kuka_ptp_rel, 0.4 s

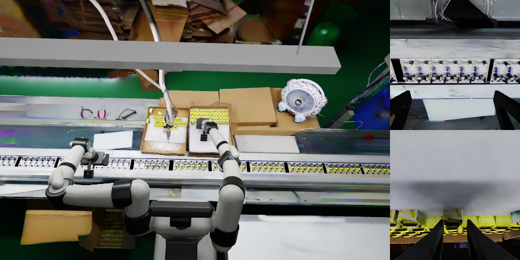R joints -44 4 -44 -40 -116 -25 -23, 646 -96 24, 62 0 -78, 2 100 1, 25. L joints -43 84 -54 -92 -103 -61 8, 308 479 119, 0 1 -100, -1 100 1, 89. Camera -111 -29 1288, 48 -1 -88, 2 -100 2

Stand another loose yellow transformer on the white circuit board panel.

R: PTP_REL {A1 -0.17, A2 0.04, A3 -0.05, A4 -0.32, A5 0.15, A6 -0.09, A7 -0.62}
R: GRIP(9.1)
